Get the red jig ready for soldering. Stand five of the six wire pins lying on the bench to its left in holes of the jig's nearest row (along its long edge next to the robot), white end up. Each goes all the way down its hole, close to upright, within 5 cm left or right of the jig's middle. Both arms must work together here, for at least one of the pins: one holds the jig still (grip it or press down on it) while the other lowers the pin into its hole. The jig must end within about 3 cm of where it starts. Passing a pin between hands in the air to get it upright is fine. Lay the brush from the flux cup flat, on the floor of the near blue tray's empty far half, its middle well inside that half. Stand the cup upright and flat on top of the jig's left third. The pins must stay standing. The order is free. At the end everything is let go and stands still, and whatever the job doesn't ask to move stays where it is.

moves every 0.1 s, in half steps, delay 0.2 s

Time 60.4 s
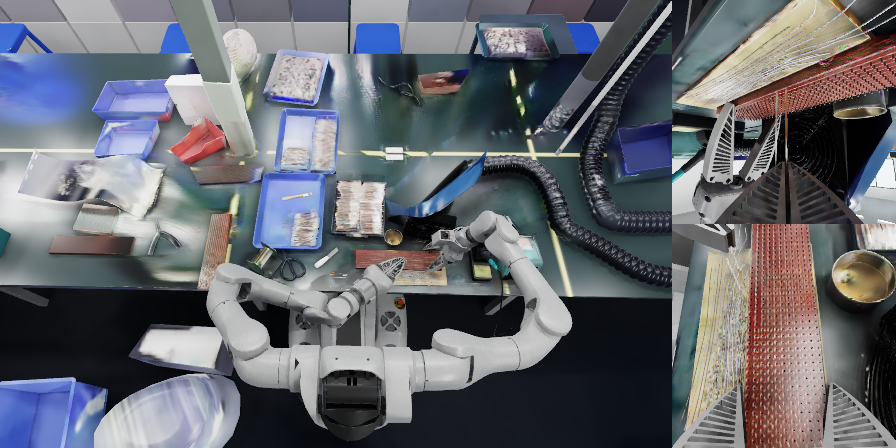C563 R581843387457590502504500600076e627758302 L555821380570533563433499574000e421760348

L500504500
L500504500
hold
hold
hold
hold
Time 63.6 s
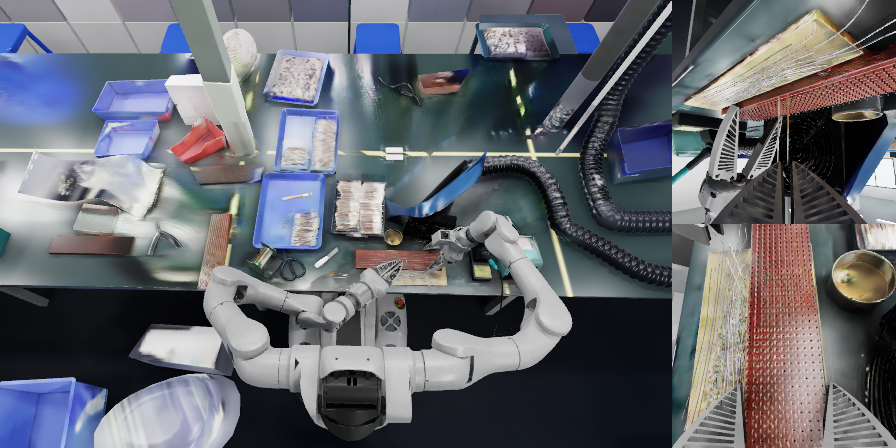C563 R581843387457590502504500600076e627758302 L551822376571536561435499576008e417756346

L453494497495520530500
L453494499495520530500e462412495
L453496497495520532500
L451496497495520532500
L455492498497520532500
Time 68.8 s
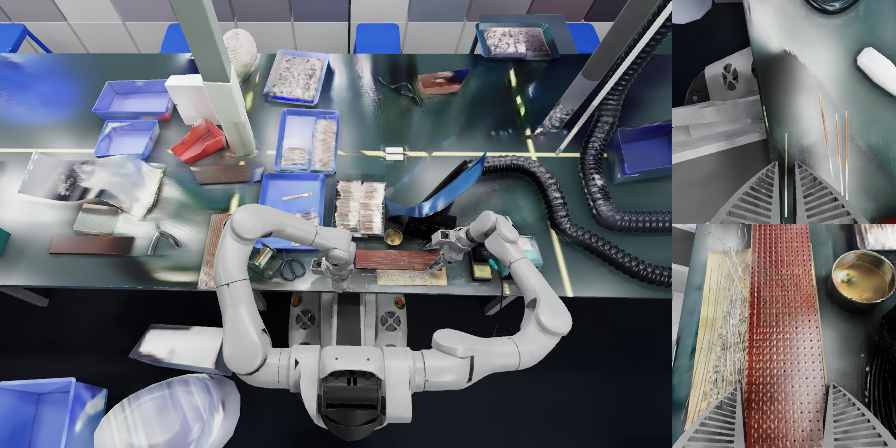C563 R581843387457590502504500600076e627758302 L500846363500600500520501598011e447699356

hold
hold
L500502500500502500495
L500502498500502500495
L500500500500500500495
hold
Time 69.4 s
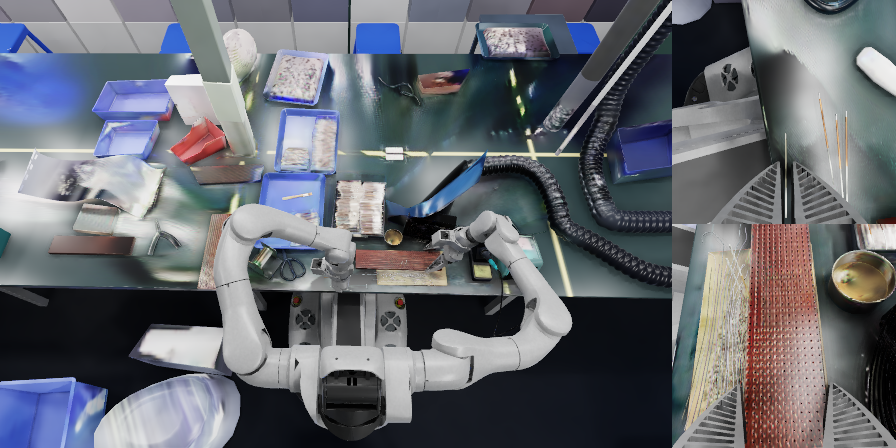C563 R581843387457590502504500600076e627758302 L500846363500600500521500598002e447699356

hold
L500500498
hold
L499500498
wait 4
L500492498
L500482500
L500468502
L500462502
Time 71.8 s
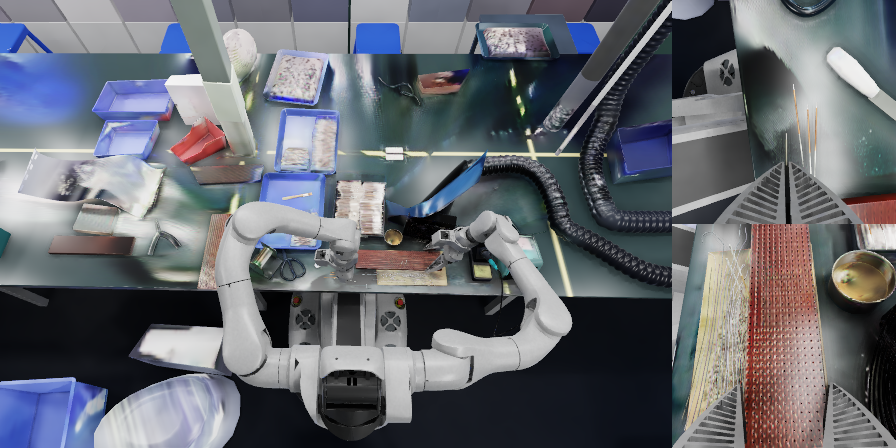C563 R581843387457590502504500600076e627758302 L504840371499600499514501599000e450696355

L525500543502492500500
L523500542502494500500
L521502542502494500500
L518504535502494500500
L514504528
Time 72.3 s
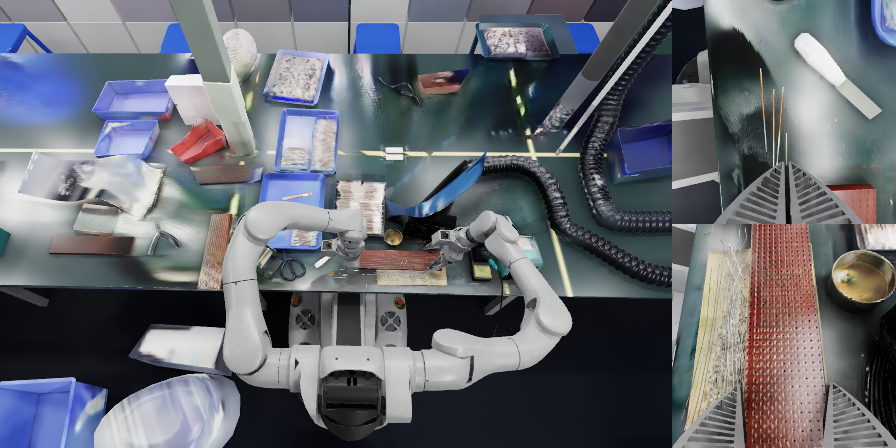C563 R581843387457590502504500600076e627758302 L509839380499600499507501600000e456698355

L506502518500498500512
L502502509502500500512
L501502504502500500509
hold
hold
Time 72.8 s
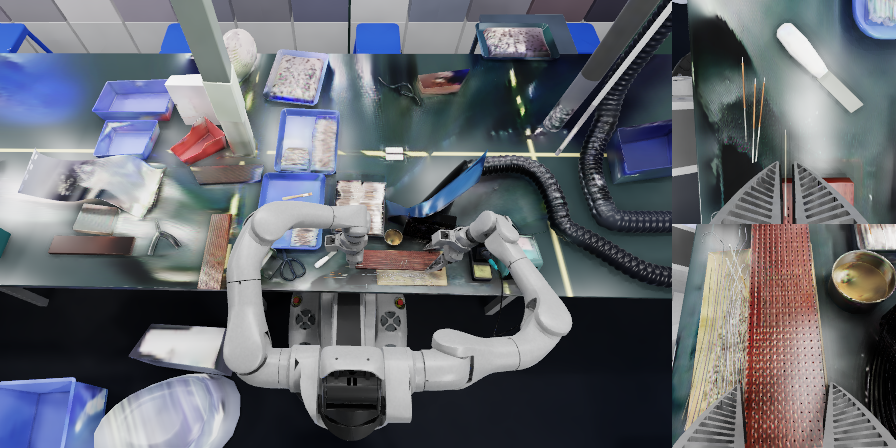C563 R581843387457590502504500600076e627758302 L511840384499600499505501600011e459700355

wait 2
L516500502
L529500501
L531502497
L517502496
L514502495
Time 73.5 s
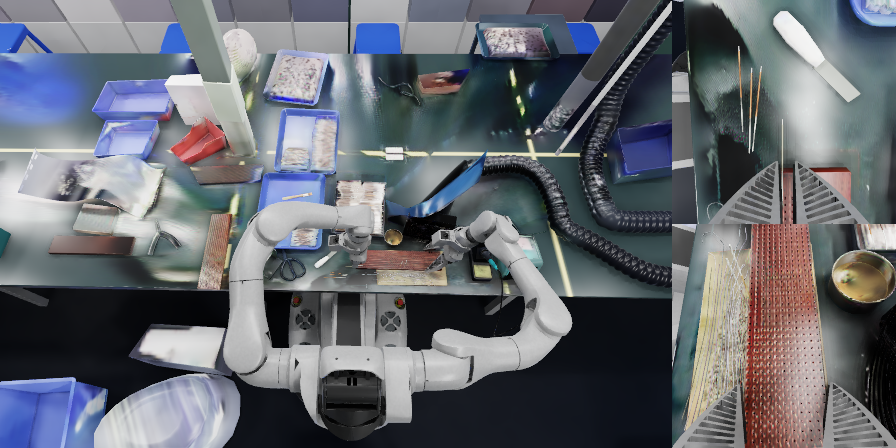C563 R581843387457590502504500600076e627758302 L515840384499600500505500600011e462701355

L515500495
L517500496
L513500497
L511500496
L511500496e516494493
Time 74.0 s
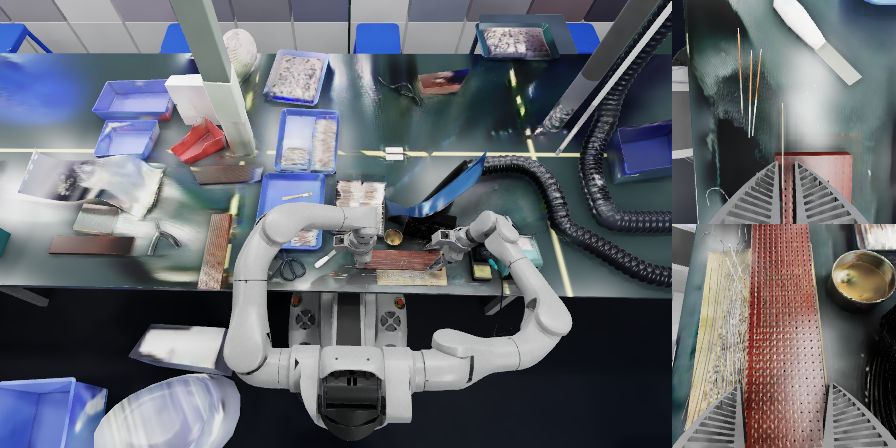C563 R581843387457590502504500600076e627758302 L519840384499600500505500600011e466701354

L511500496e516492493
L514498501
L508500500500500498495
L502500499500500498495
L502500499498500500495
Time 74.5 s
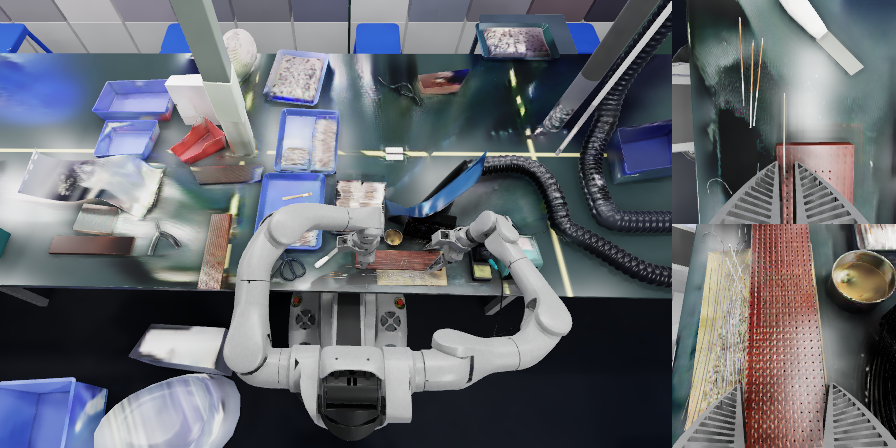C563 R581843387457590502504500600076e627758302 L521840384499600500505500600007e468701353

L504500499
L503500505
hold
hold
hold
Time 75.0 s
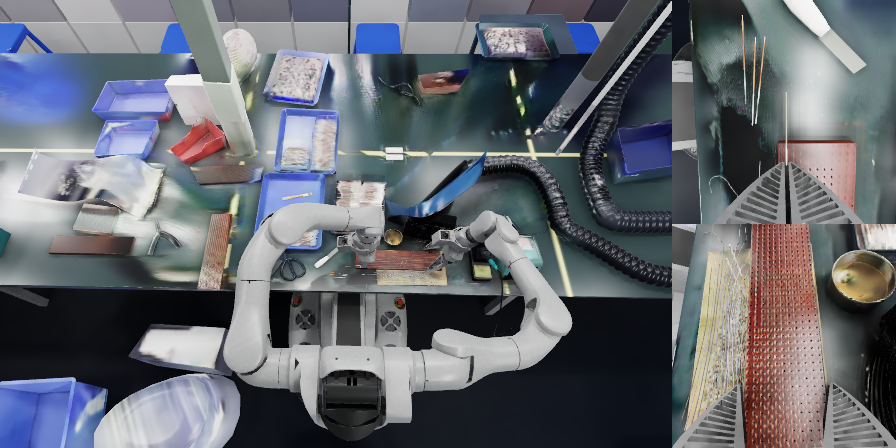C563 R581843387457590502504500600076e627758302 L521840383499600499505501600000e468701353

hold
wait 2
L503474503505492487500
L507450506510486474500
L515446506512480468500
L525456506512480466500
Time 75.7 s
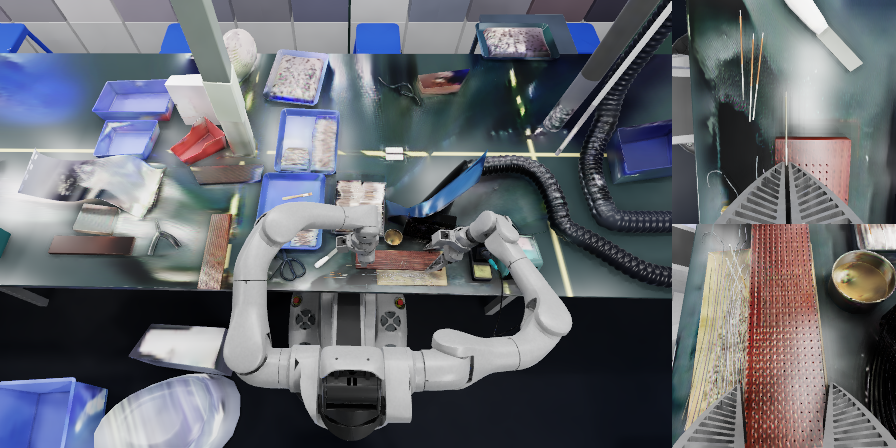C563 R581843387457590502504500600076e627758302 L522836384508600503501497600000e460700354

L531462501510480465500
L531464497510480467500
L531466497510480467500
L532466495510480465500
L530468493508480465500
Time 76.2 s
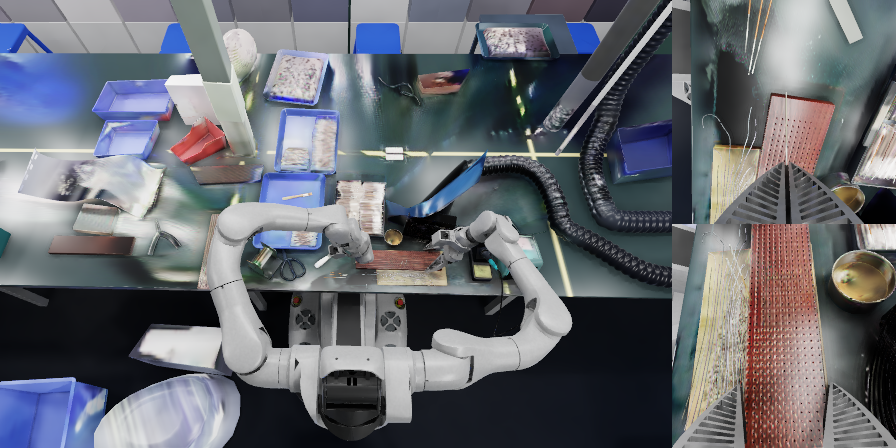C563 R581843387457590502504500600076e627758302 L530826386534592518481488597000e435700355

L529472490508480467500
L529476490510480467500
L531478491510480465500e441574490
L530486486510480467500e448584492
L528492484508480467500
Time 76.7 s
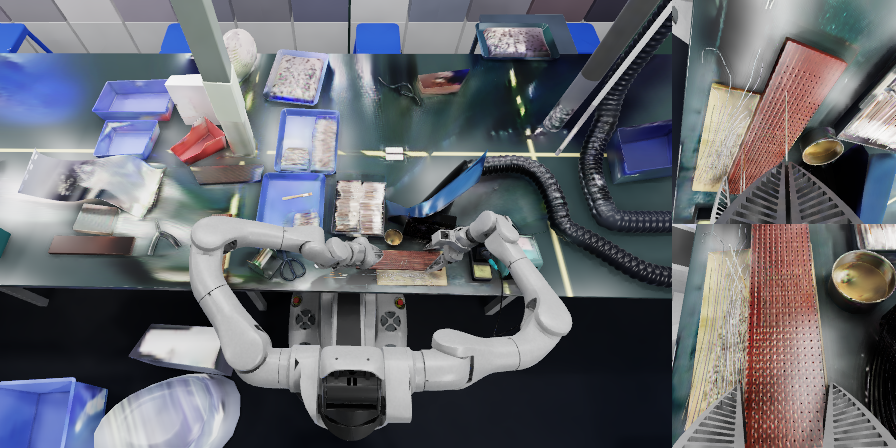C563 R581843387457590502504500600076e627758302 L537818386555575536461486591000e419711352

L531496481508482467500
L529500482508480467500
L532504479508480467500
L532508477508480467500
L533512475505484468500
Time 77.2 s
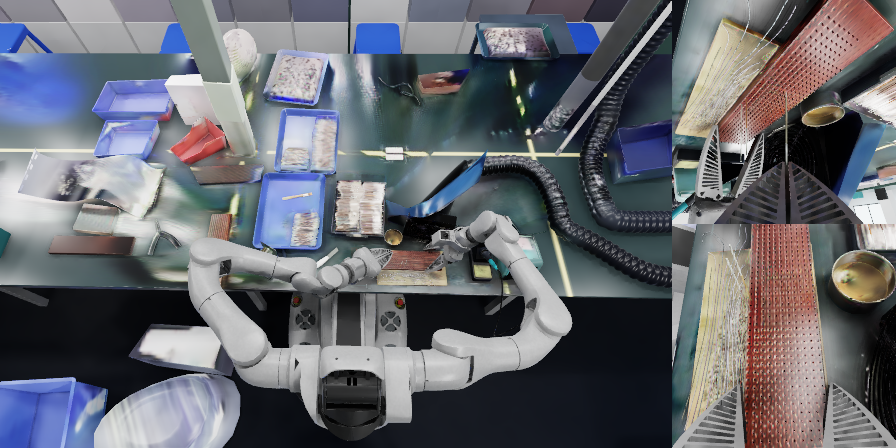C563 R581843387457590502504500600076e627758302 L545815385566552554442490581000e414733351

L526516477504486474500
L518514484503488480500
L513518487500494490500
L506520493e505534489
L502514499e498522489
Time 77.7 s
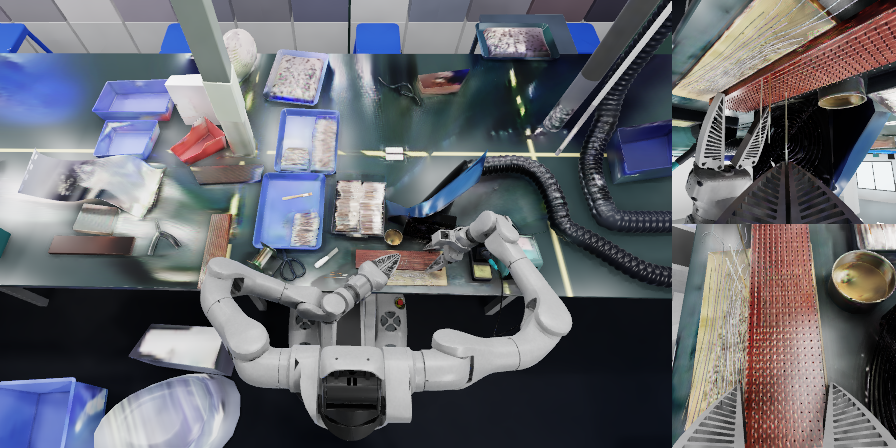C563 R581843387457590502504500600076e627758302 L551817381569534564432499574000e418753349

L500516498
L502514500
L504508501
L502504500
L501502502
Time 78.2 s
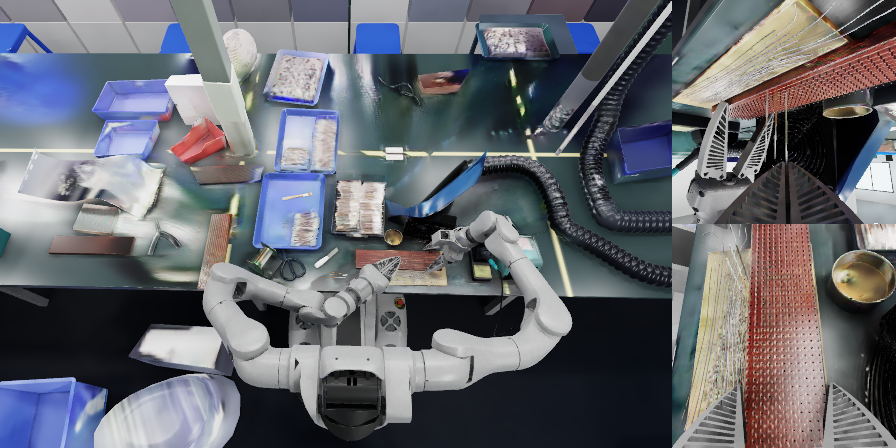C563 R581843387457590502504500600076e627758302 L551820380569535564432499573000e418757347

hold
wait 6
L500502500
L500504498
L500504498
L498504500
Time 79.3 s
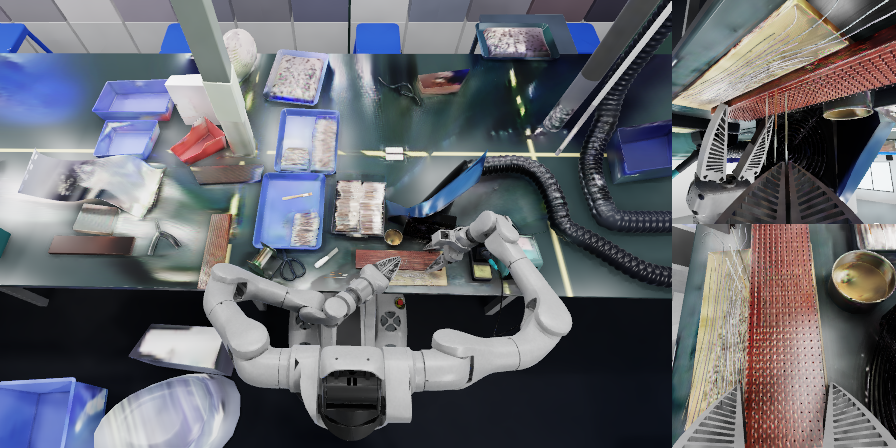C563 R581843387457590502504500600076e627758302 L552821380569534564432499573000e419758347

L498504500
L498506500
L498506500
L499506498
L499504498
L499504498
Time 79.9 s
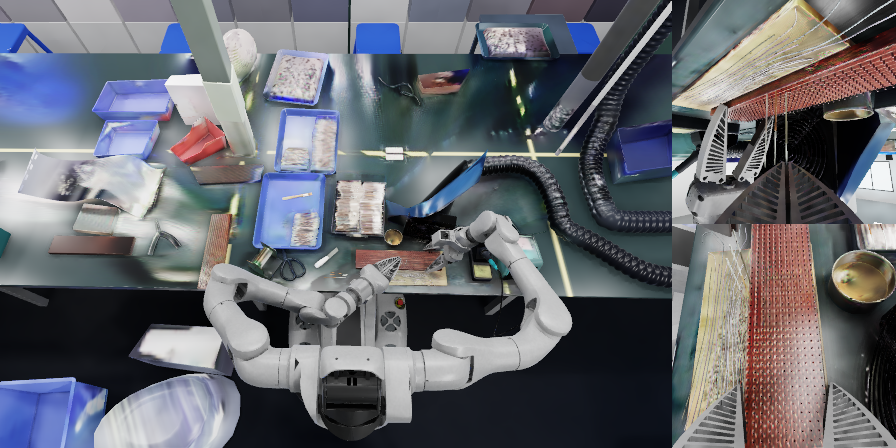C563 R581843387457590502504500600076e627758302 L552821381569534564432499573000e419758347

L499504498
L499504498
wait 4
L498504500
hold
hold
L500502502
hold
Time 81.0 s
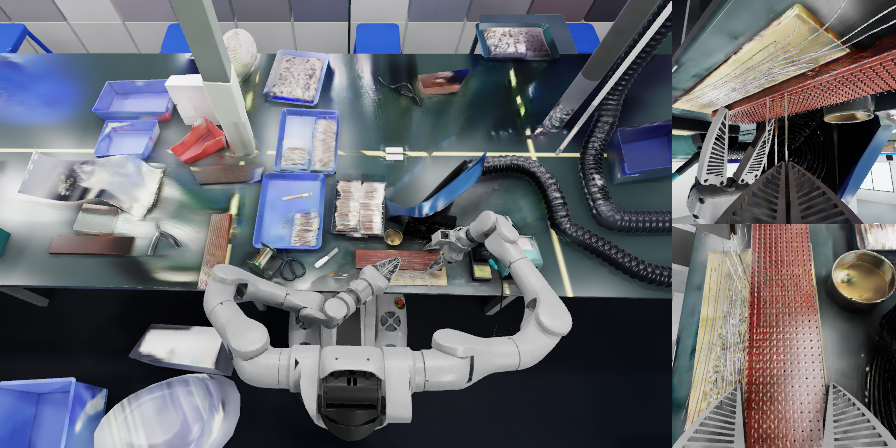C563 R581843387457590502504500600076e627758302 L551822380569534564432499573000e419759347

hold
L500502500
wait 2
L500502500
L500504500
L500504500
L500506498
L500504498
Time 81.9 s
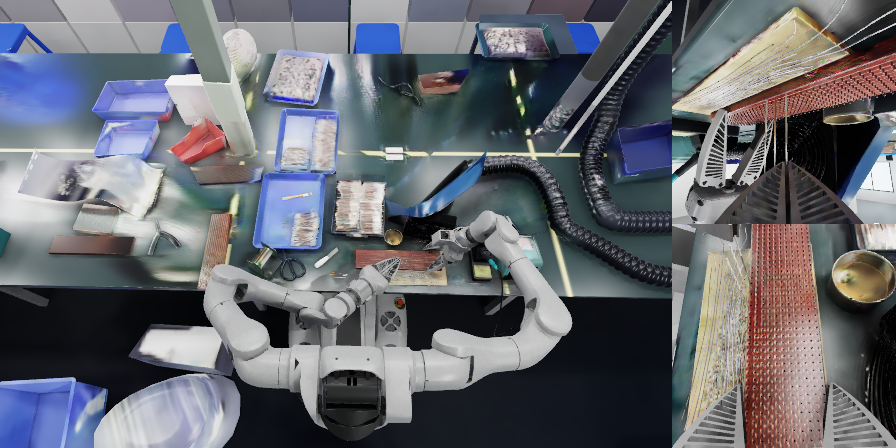C563 R581843387457590502504500600076e627758302 L551823381569534564432499573000e419759347

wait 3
L500504500
L500508500
L500508500
L500508500
L502504500500498500508
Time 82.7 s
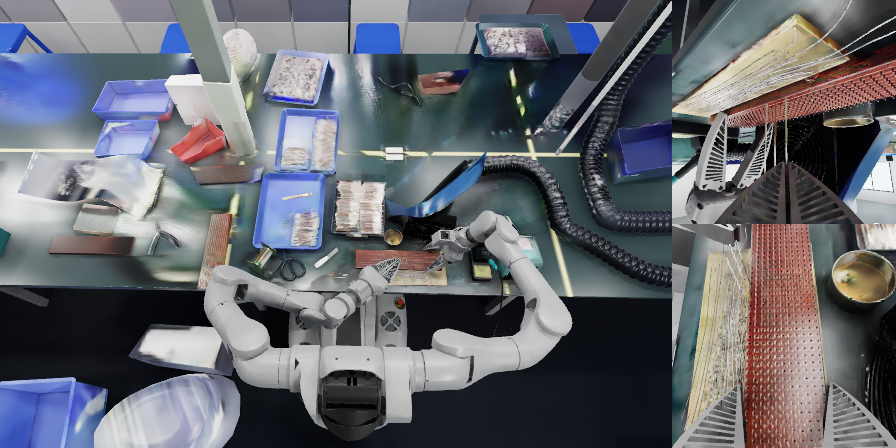C563 R581843387457590502504500600076e627758302 L551824380569534564432499573000e419760347

L502502500500498500508
L500502500500500500507
hold
hold
hold
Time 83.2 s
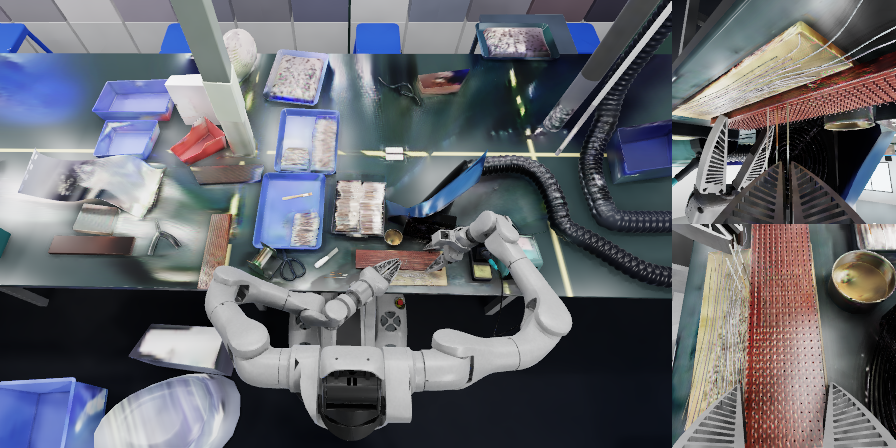C563 R581843387457590502504500600076e627758302 L551825380568534564432499573004e419761346

L493492494
L486488489
L483486484
L481486483
L466494488495508513508
L448500494490516526508
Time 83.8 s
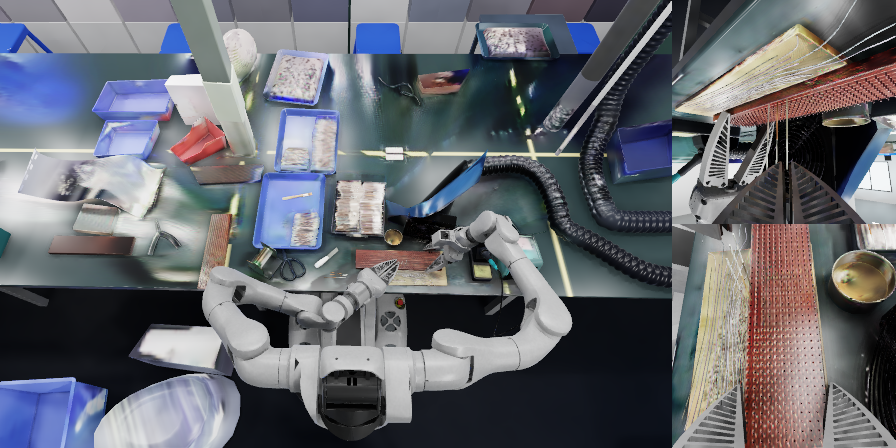C563 R581843387457590502504500600076e627758302 L549822377569534564432500573004e415756346

L439496504490518533505
L439492506490518533500e445402489
L439492504490518533500e453408483
L436498503490518533500
L437496504493518531500
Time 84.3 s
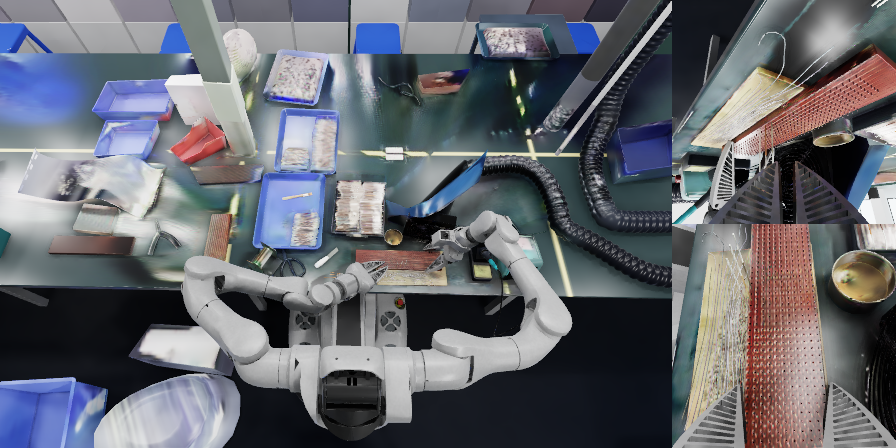C563 R581843387457590502504500600076e627758302 L535823375565558548445493583011e405737345

L439492506493518531500
L440494502490518533500
L439496508490518533500
L439502506490520533500
L437506504490520533500
